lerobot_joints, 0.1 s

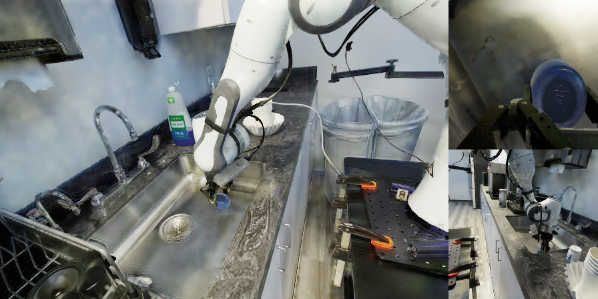R joints 11 51 -12 -107 20 156 7, 607 -24 -122, 0 -1 -100, 40 91 -1, 57. Camera 286 526 430, 39 -79 -47, -92 -37 -14
{"j1.pos": 10.8, "j2.pos": 51.2, "j3.pos": -12.1, "j4.pos": -106.9, "j5.pos": 20.3, "j6.pos": 156.5, "j7.pos": 7.3, "grip.pos": 65}

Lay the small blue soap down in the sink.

{"j1.pos": 10.2, "j2.pos": 53.2, "j3.pos": -11.7, "j4.pos": -104.1, "j5.pos": 20.7, "j6.pos": 155.7, "j7.pos": 8.1, "grip.pos": 35}
